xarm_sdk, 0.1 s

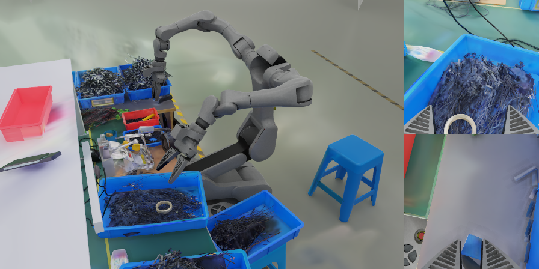R 489 -448 56, 18 3 -98, 18 -98 0, 25. L 652 404 172, 70 19 -69, 25 -97 -1, 88. Camera 888 1480 1112, -28 -77 -56, -94 34 0
right.set_servo_cartesian([489.2, -447.9, 56.1, 179.8, -10.6, 10.2])
right.set_gripper_position(174)
left.set_servo_cartesian([652.2, 404.3, 172.2, -178.9, -46.1, 13.4])
left.set_gripper_position(622)

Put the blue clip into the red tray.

right.set_servo_cartesian([490.3, -447.3, 57.6, 179.9, -11.0, 10.1])
right.set_gripper_position(143)
left.set_servo_cartesian([652.2, 404.3, 172.2, -178.9, -46.2, 13.4])
left.set_gripper_position(621)
